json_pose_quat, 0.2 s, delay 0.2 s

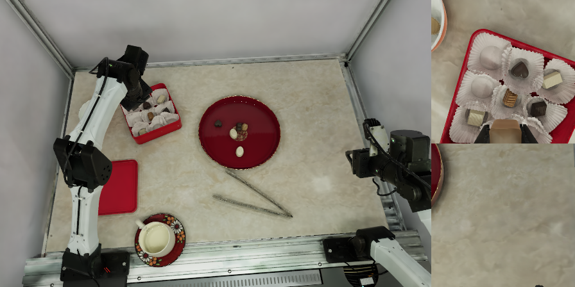R 245 -377 207, 62 6 -78, 9 -100 -1, 44. L 507 274 126, 26 13 -96, 66 -75 8, 23. Camera -10 37 927, 40 -2 -92, -6 -100 0
{"right": {"position": [0.245, -0.377, 0.207], "rotation": [0.019, -0.943, -0.041, -0.330], "gripper": 0.044}, "left": {"position": [0.507, 0.274, 0.126], "rotation": [0.013, -0.923, -0.354, -0.148], "gripper": 0.023}}

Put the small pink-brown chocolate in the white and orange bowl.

{"left": {"position": [0.527, 0.352, 0.144], "rotation": [0.026, -0.877, -0.444, -0.182], "gripper": 0.019}}
